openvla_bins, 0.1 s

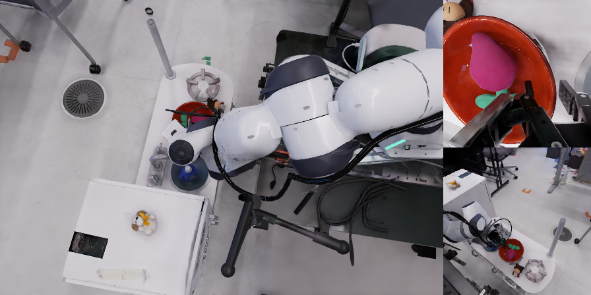R -106 -29 1209, 0 -13 99, -2 99 13, 34. Camera 1221, 0 -27 -96

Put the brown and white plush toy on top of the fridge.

128 128 128 128 128 128 99
